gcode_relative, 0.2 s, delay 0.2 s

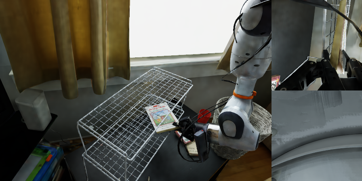R 480 9 212, 77 47 -44, 37 24 90, 25. Camera 11 445 870, 74 -31 -60, -34 -94 7

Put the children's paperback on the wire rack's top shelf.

G91 G1 X3.8 Y2.4 Z17.2 A0.0 B0.1 C-0.3 S0.2
